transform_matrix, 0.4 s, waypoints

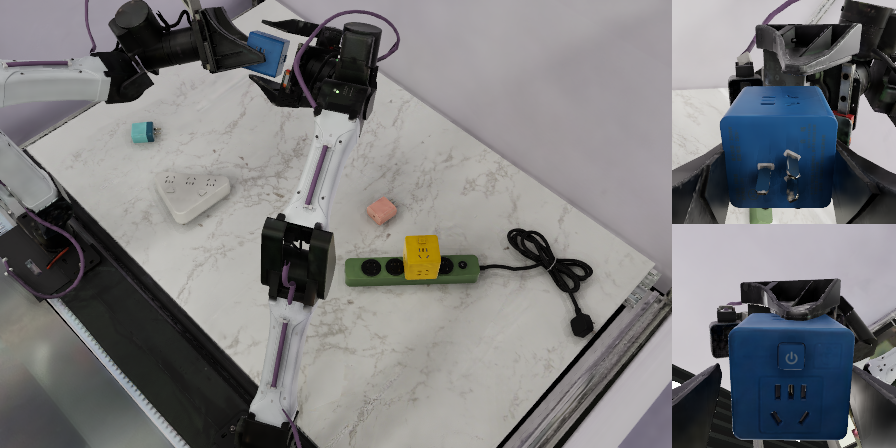R 397 106 365, -1 97 -23, -60 -19 -78, 86. L 393 119 357, 72 -65 22, -63 -49 61, 60. Camera -149 -602 1175, 40 40 -83, 71 -70 0
right matrix: 0.803 -0.596 -0.009 0.397 -0.131 -0.190 0.973 0.106 -0.582 -0.780 -0.231 0.365; gripper: 0.086
left matrix: 0.285 -0.628 0.724 0.393 0.578 -0.490 -0.653 0.119 0.764 0.605 0.223 0.357; gripper: 0.060

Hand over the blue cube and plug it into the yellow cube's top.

right matrix: 0.804 -0.595 -0.004 0.399 -0.136 -0.190 0.972 0.109 -0.579 -0.781 -0.234 0.361
left gripper: 0.019
